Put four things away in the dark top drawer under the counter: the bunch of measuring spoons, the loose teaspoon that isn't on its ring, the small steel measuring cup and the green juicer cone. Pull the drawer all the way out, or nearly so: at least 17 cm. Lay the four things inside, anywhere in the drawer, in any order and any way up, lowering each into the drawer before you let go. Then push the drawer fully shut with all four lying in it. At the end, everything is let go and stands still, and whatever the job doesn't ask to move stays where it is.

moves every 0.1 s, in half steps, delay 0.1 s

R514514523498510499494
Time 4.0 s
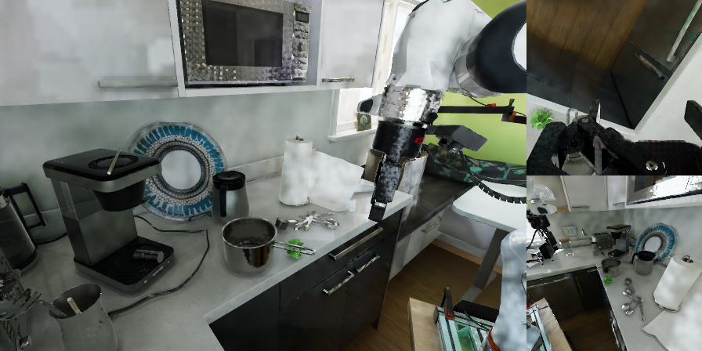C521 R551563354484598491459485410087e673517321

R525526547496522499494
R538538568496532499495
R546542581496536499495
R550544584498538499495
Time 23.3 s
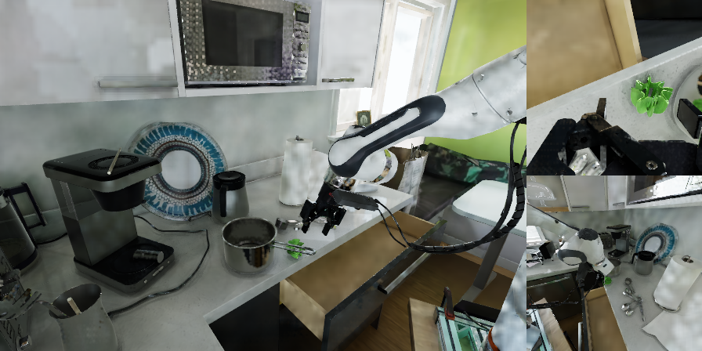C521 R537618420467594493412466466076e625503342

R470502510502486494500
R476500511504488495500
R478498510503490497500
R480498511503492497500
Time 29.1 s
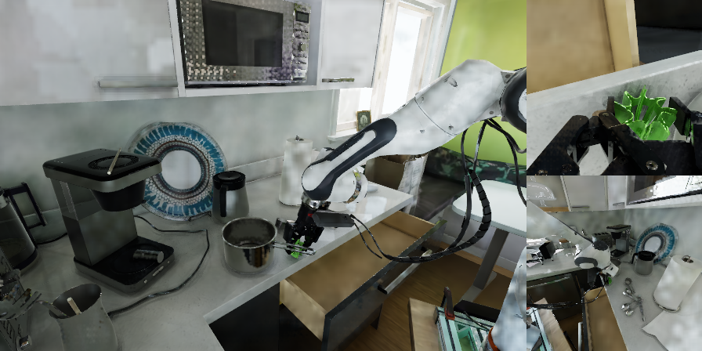C521 R524635420471595490416469455059e611507355

R500500500500500500460
R500500500
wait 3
R520460502
R539418503
R553406497
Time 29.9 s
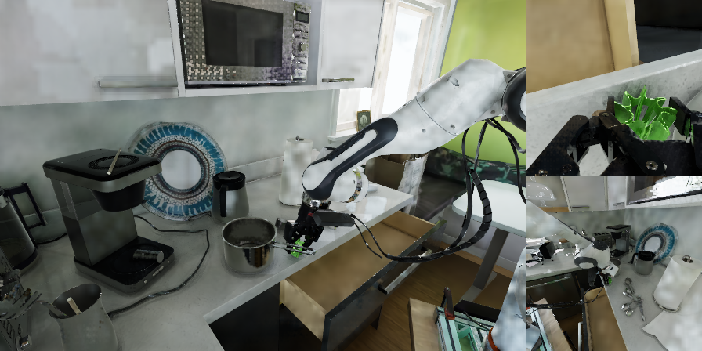C521 R524633420470595490416469455059e613507354

R565406493
R553440489
R539472489
R524494491500500494490
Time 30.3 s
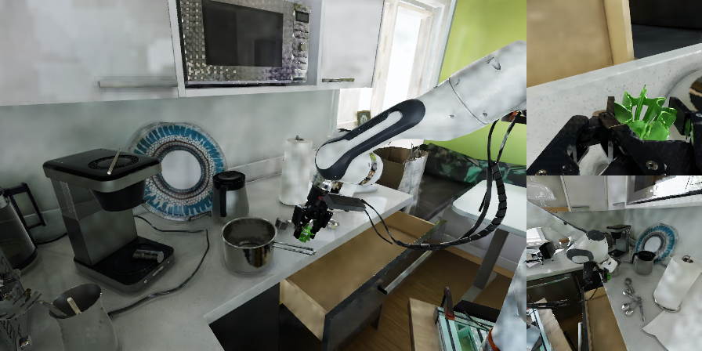C521 R530620420468594491417467456059e620504347

R516506495498500493490
R513508500498500493490
R508504502
R503500503
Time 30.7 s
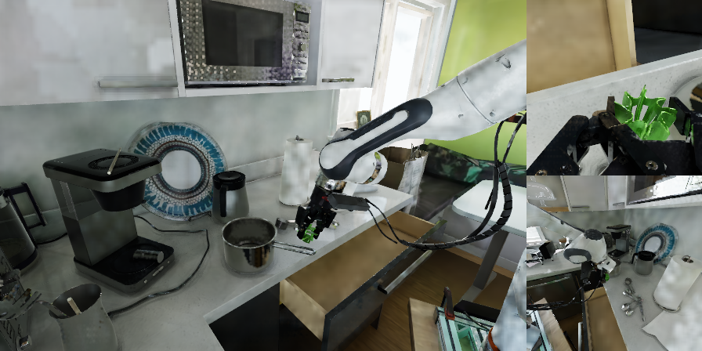C521 R533620419469595490417468455059e622504345

R499500504
R497498503
R496498505
R494498505
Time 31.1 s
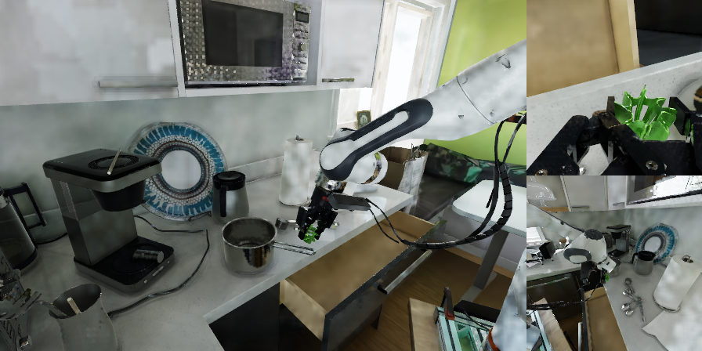C521 R533621419471595490416469456059e622504345

R494498505
R495498503
R497500503
hold
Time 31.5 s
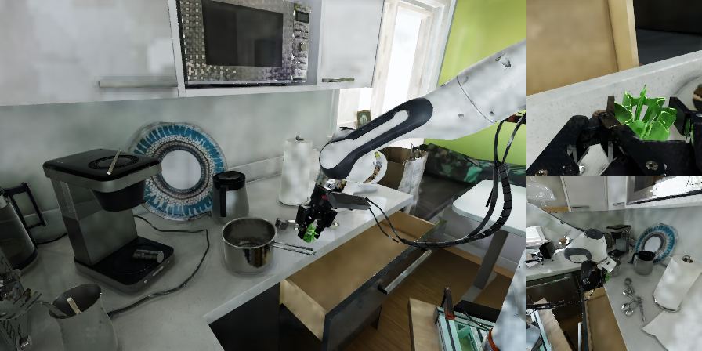C521 R533620419470595490416469456059e622504345

hold
hold
hold
hold
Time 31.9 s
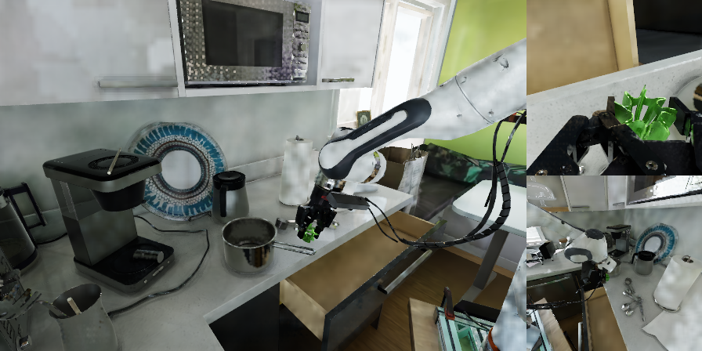C521 R533620419471595490416469456059e622504346

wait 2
R530500490503500489490
R558500480509500478490
R580500472511500472490
R591504463512502466490
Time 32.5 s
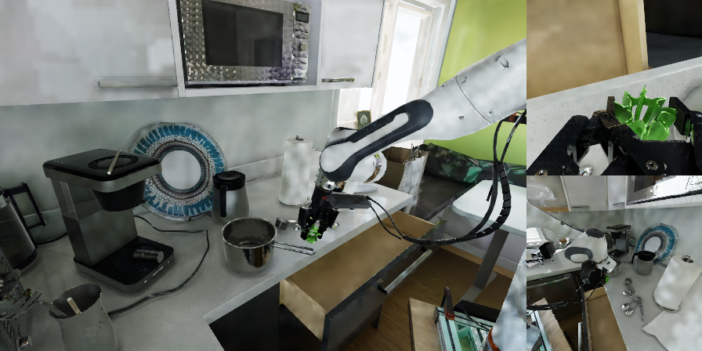C521 R538622420480598492414478455059e623504344

R597512454515502463490
R586536457513502471490
R573558459510502480490
R563576465508502486490
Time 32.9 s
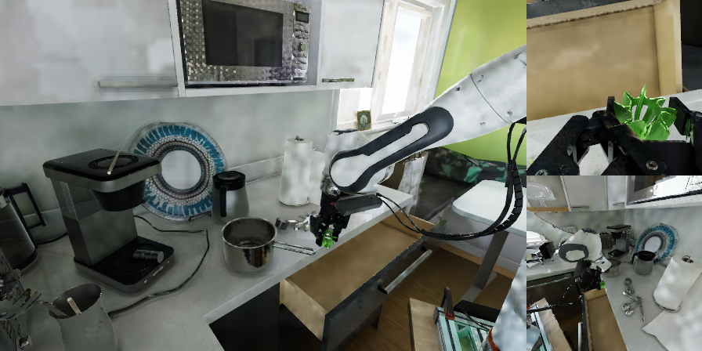C521 R549624416496600497411495454059e625503341

R543588475506500494490
R524596484507500498490
R509604490
R502608494
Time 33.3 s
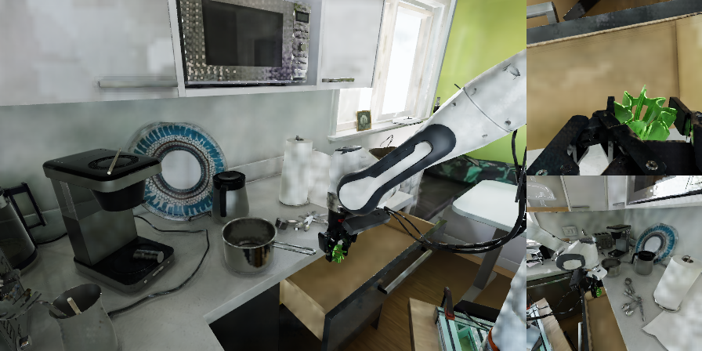C521 R556636413501600498411500455059e623504343

R498610493
R497608495
R495606494
R495604494
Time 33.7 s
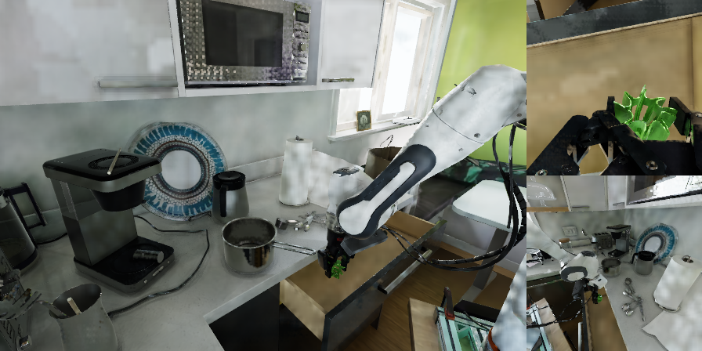C521 R557651413502600499411501454059e616506352

R495596494
R495576494
R497562497
R496550501
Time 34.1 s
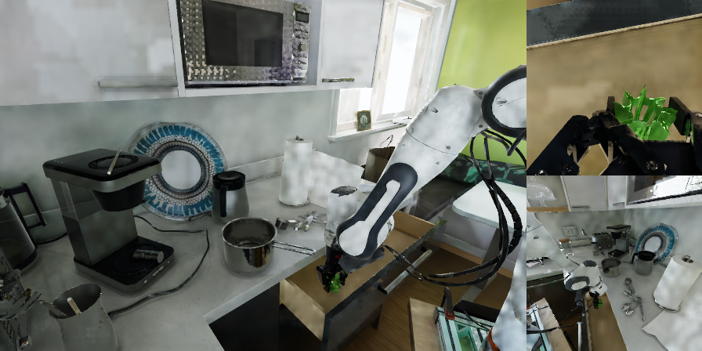C521 R557665412502600499411501454059e609510361

R495542503
R493536504
R493530504
R491526501
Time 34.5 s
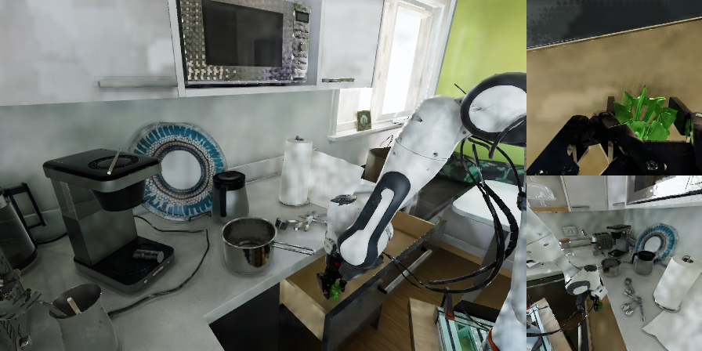C521 R557672412502600499411501454059e605513367

R491524501
R492522500
R490522499
R490516499
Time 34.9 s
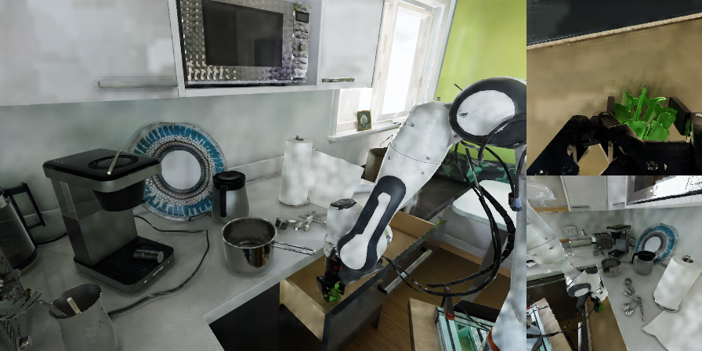C521 R558675412502600499411501455059e603514369

R490510499
R490506499
R490502499
R493500496
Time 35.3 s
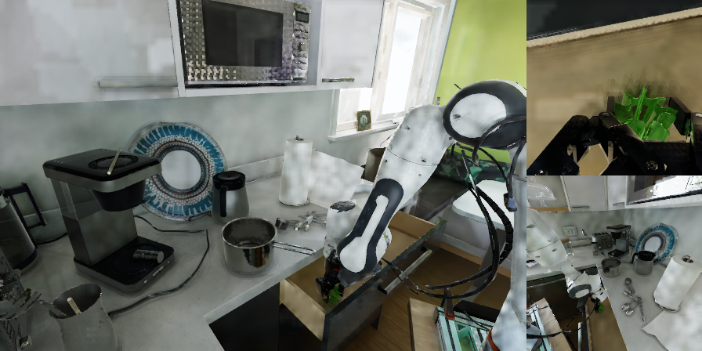C521 R557676413501600499411501455059e602515370

R497500495
hold
R505500497
R505500497
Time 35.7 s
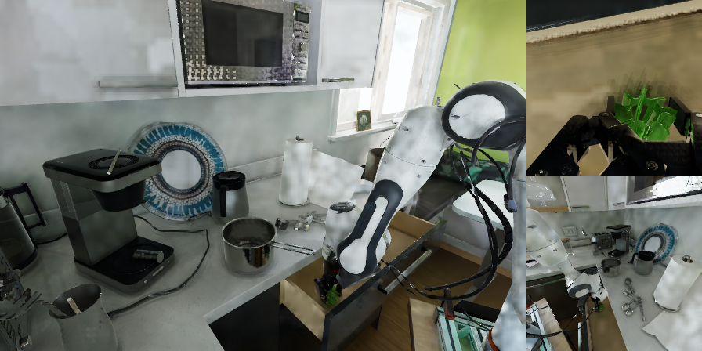C521 R556676413500600500411500455059e601516370

R505500497
R503498497
R503498497
hold
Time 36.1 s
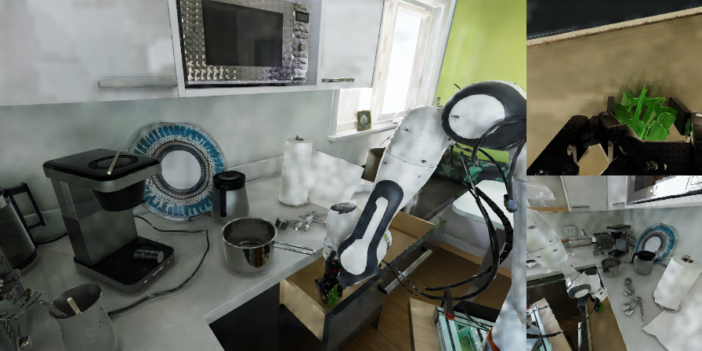C521 R556677412500600500411500455059e601516370

hold
hold
hold
R500496500500500500518
R500496500500500500518
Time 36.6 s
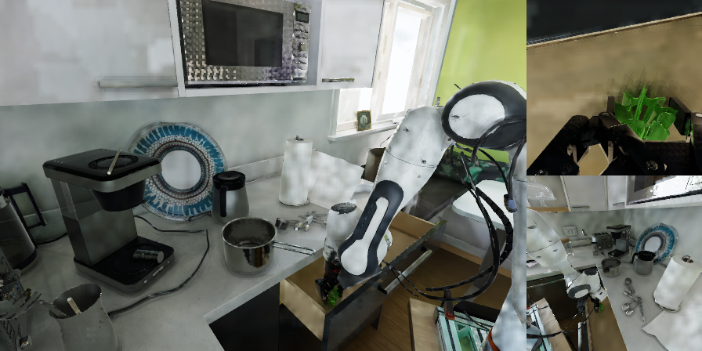C521 R556677412500600500411500455059e601516370

R500496500500500500518
R500496500500500500512
hold
hold
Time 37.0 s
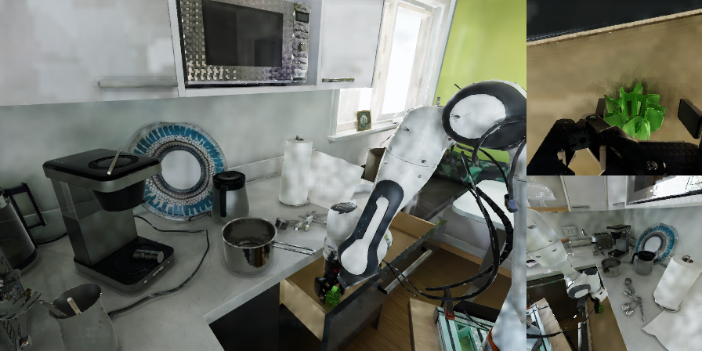C521 R556676412500600500411500455077e601515370

hold
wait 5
R500456500
R500412500
R500370500
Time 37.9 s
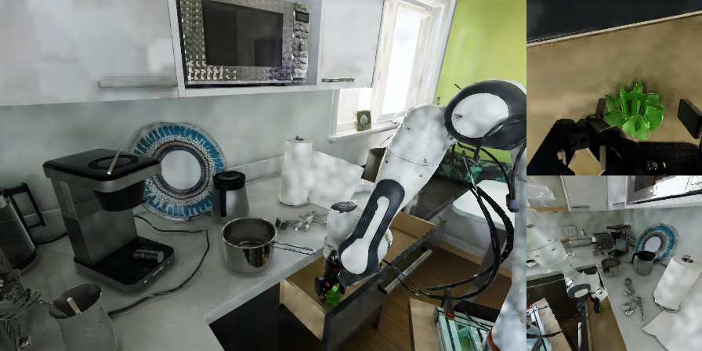C521 R556675412501600500411501455077e603514368

R502344499
R506336494
R507338490
R507344498
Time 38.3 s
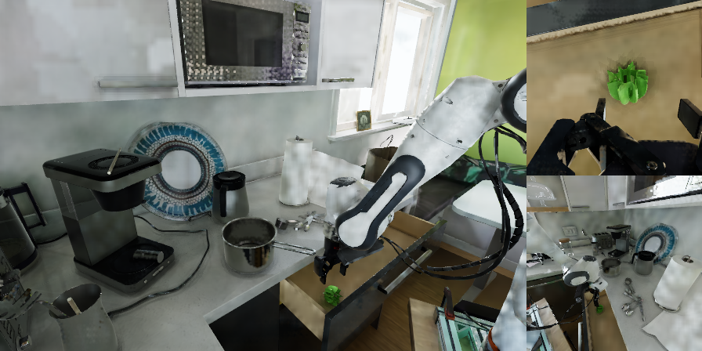C521 R556651414502600501410502456077e615506352

R503350509497496503500
R496376532496508505495
R490400553496518505495
R486434573494532505489
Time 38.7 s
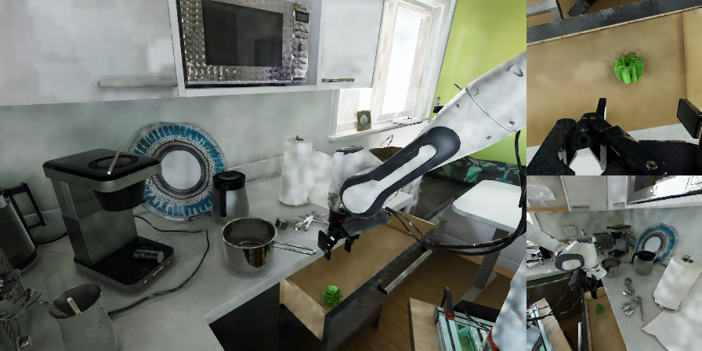C521 R557632416502600503409503458074e625503341

R482458587493544504493
R477480596493548502488
R473494603493548502494
R470506606491546501489
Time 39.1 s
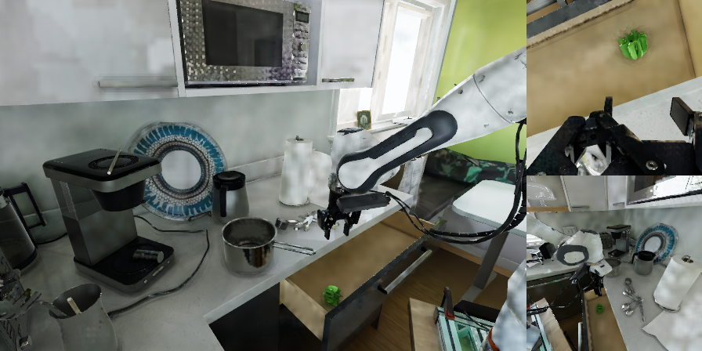C521 R558623427500600503403501477061e625503342

R471510610491546501494
R470512612492546500489
R471512615494546500493
R471510615494544500489
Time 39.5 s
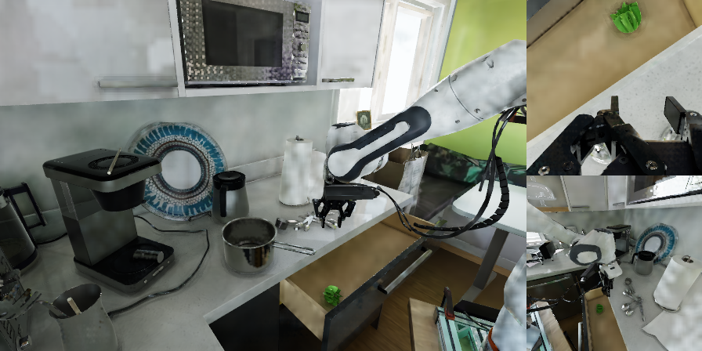C521 R556622441500600502400500500050e620505351

R473510615494544498494
R475510616494544498489
R475512618496544499494
R475516618496544499489
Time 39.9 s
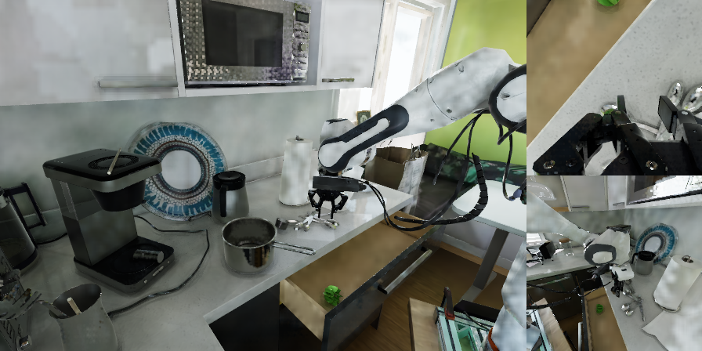C521 R554622455499600502403499523037e615508361

R476520614496544499495
R478520587494532498495
R478526579494524498500
R478526571496518499500
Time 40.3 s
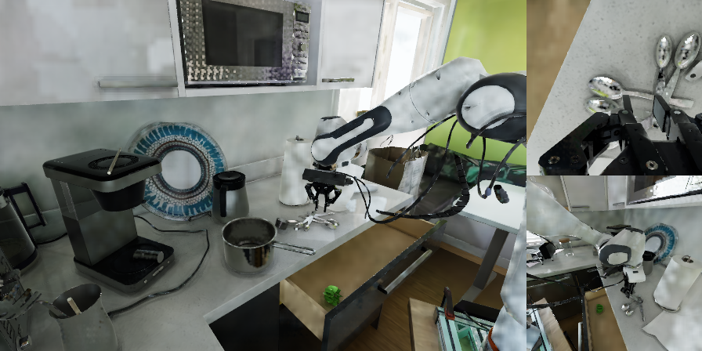C521 R553622469499600502409499542029e611512370

R480526565496516499500
R482526559496514499500
R482526551496512499500
R482524545496508501500
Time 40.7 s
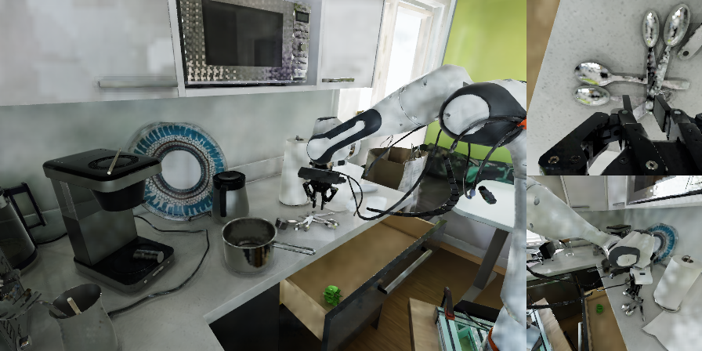C521 R552624476500600502413499549029e608516376

R484522539496508501500
R485520535496506501500
R484520531496506501500
R485520529496506501500
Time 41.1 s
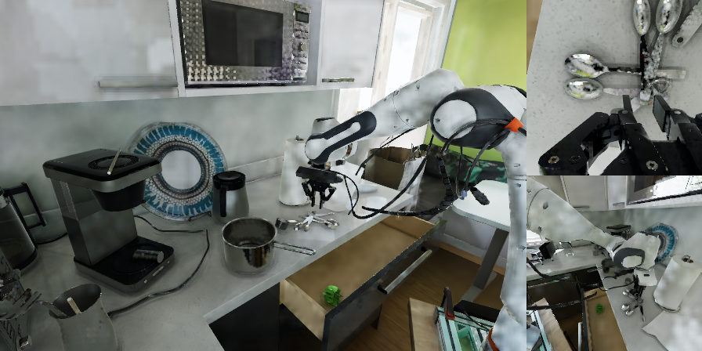C521 R552625480500600502415499552029e607518379

R485520529496506501500
R484520524496504501500
R486518519
R485518514
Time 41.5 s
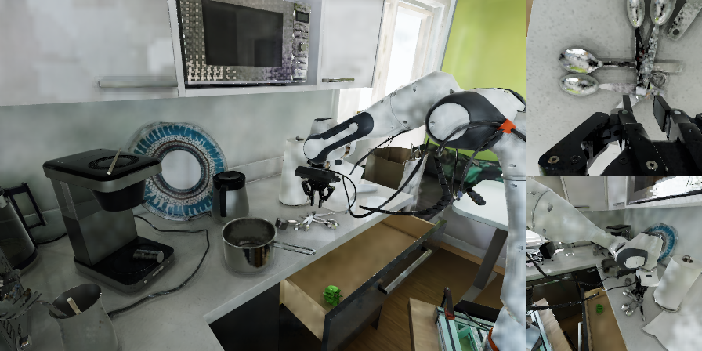C521 R552625482501600502416500554029e606520381

R486516512
R488516511
R488516511
R489516509
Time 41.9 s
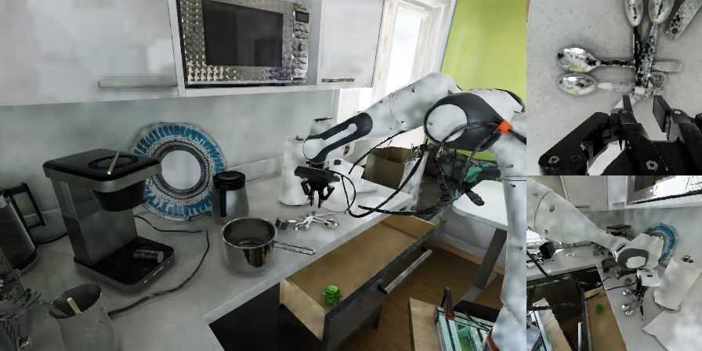C521 R552626483501600501416500554029e605520382

R489512507
R493506504
R496500501
R498496499
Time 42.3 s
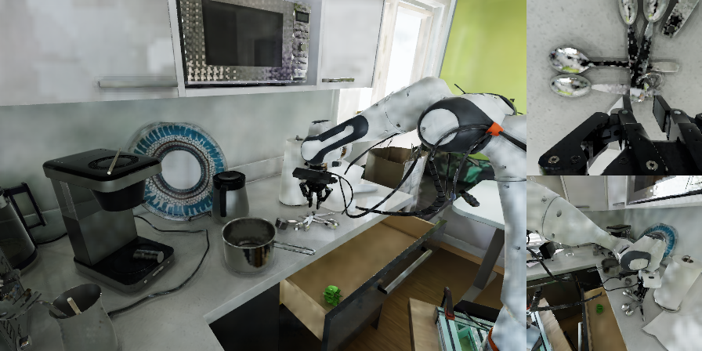C521 R550628484501600500416501555029e604522384

R501496496
R501496496
R501498496
R501498496
R501498496
R501498496
R501498496
R501498496
R504512495
R504524495
R504532495
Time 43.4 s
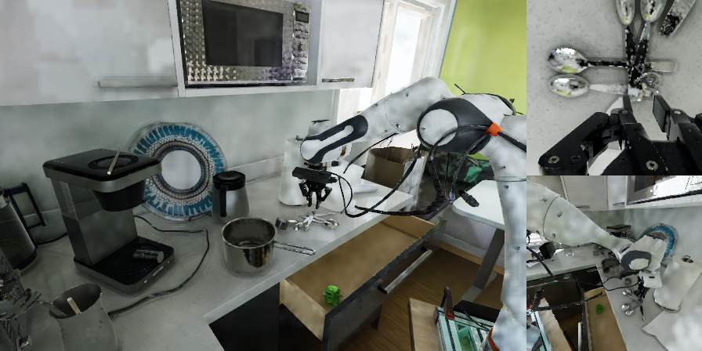C521 R550628484500600500416500555029e604523384

R503536497
R499536502
R498532506
R498532508
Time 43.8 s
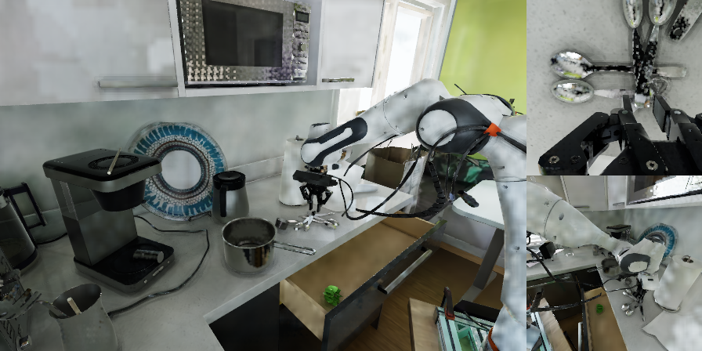C521 R551631483501600498416502555029e604523384

R498532508
R496532507
R496526507
R496520507
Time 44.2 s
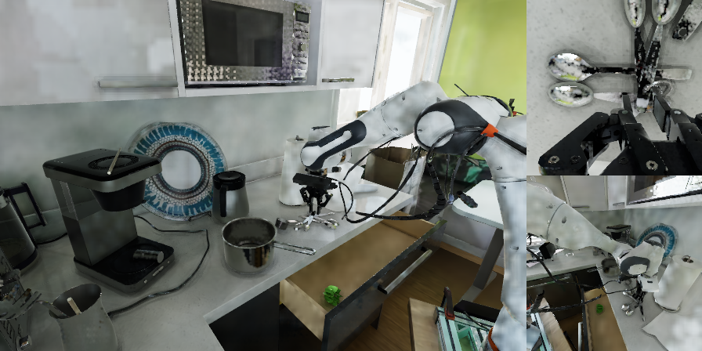C521 R551634483501600498416502555029e603523385

R496516507
R496514507
R498512506
R499508504
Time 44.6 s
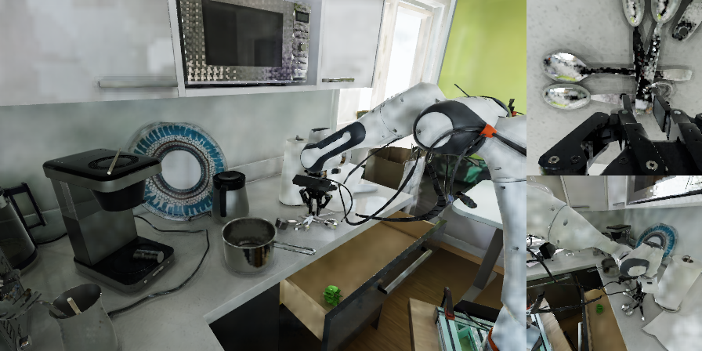C521 R551635484500600499416501555029e603524385

R499504502
hold
hold
hold
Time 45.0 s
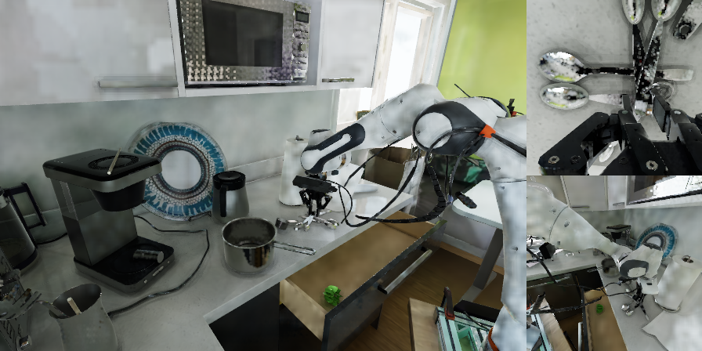C521 R551636484500600500416500554029e603524385

hold
hold
R500498500500500500470
R500498500500500500470
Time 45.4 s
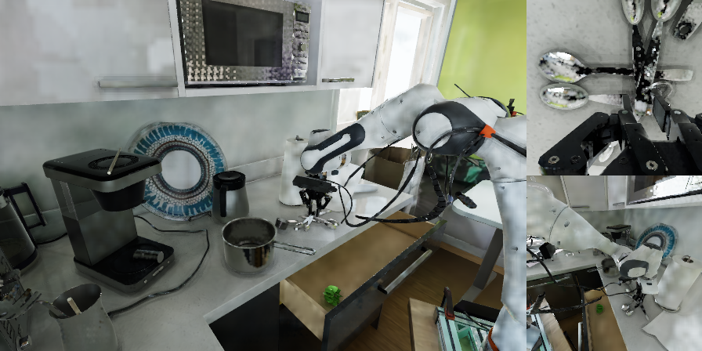C521 R551636484500600500416500554028e603524385

R500498500500500500473
R500500500500500500483
R500500500500500500486
R500500500500500500486
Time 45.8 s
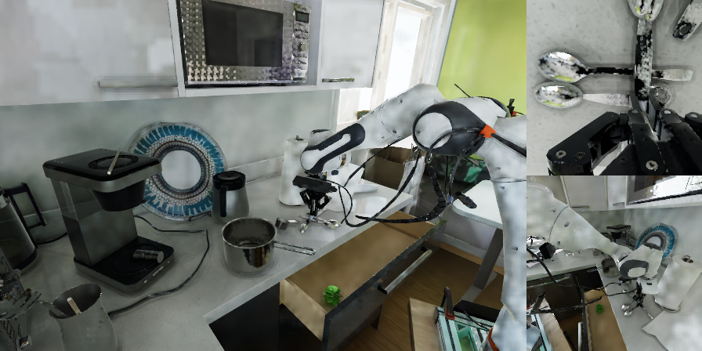C521 R551636484500600500416500554014e603524385

R500500500500500500486
hold
hold
hold
